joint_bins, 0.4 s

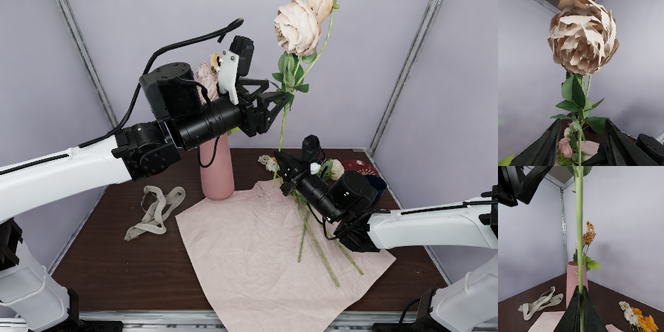R joints 51 86 39 65 9 -2, 300 -74 320, 72 63 30, 66 -75 0, 4. L joints -60 94 96 7 -3 3, 267 -44 492, 55 -82 16, -83 -56 -4, 58. Camera -157 0 667, 77 0 -64, 0 -100 1

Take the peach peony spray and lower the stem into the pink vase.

128 128 129 127 128 128 0 128 145 150 123 128 128 158
